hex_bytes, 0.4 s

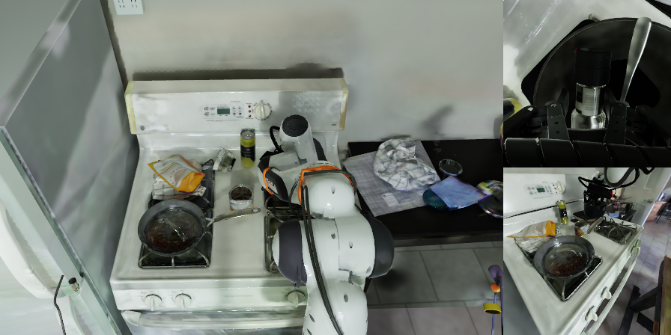R 153 1014 974, 13 89 43, 68 24 -70, 47. Camera 1121, 0 72 69, 100 0 0

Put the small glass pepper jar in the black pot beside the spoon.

8077FC7FB800800800615
